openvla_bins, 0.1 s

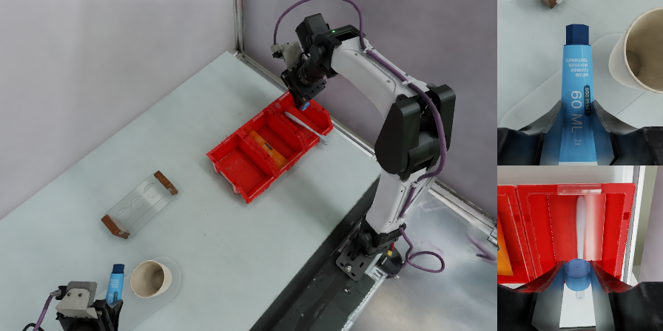R 152 -187 781, -22 14 96, 74 -62 26, 28. L -309 308 603, 5 -44 90, 100 3 -4, 29. Camera 764, -1 -40 -91

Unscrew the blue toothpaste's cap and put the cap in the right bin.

126 127 129 124 124 129 0 127 130 131 126 128 127 0
